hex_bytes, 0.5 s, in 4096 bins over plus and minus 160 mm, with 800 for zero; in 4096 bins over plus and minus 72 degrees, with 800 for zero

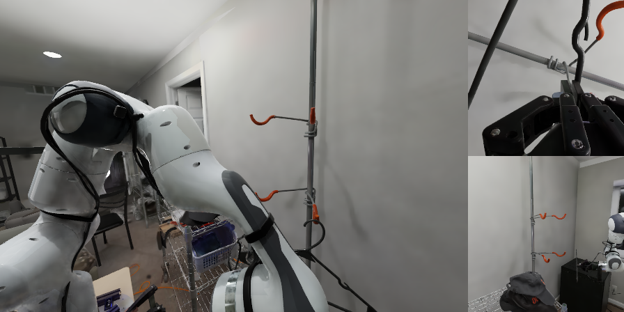R 142 390 461, 38 9 92, -25 -95 20, 7. Camera 444, -1 15 99, 100 4 0

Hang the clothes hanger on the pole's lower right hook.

76D7989F37A97DF75EFEF
